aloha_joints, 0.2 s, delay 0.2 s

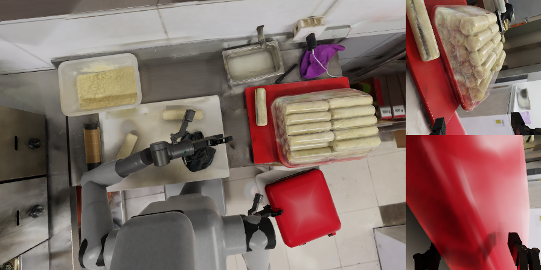R joints -44 7 -5 -49 9 -7 -65, -141 -510 -256, 11 -91 -39, -20 -41 89, 72. L joints -40 25 61 -119 -131 15 36, 294 -194 198, 15 -95 -29, -21 -31 93, 72. Camera 246 -100 952, 9 -1 -100, -11 -99 0
[-0.693, 0.431, 1.060, -2.081, -2.285, 0.264, 0.623, 0.99, -0.762, 0.123, -0.084, -0.851, 0.164, -0.123, -1.127, 0.99]

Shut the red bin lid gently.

[-0.693, 0.431, 1.060, -2.081, -2.285, 0.264, 0.623, 1.00, -0.690, 0.118, -0.112, -0.752, 0.134, -0.064, -1.148, 1.00]
